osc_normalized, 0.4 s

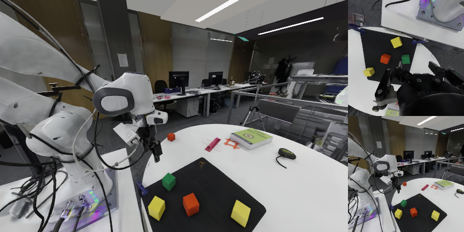R 257 -102 199, 3 -2 -100, -26 97 -3, 87. Camera 174 -492 540, 42 83 -37, 88 -46 -3

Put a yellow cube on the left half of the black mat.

[-0.058, -0.205, -0.182, 0.009, 0.017, 0.175, -1.00]
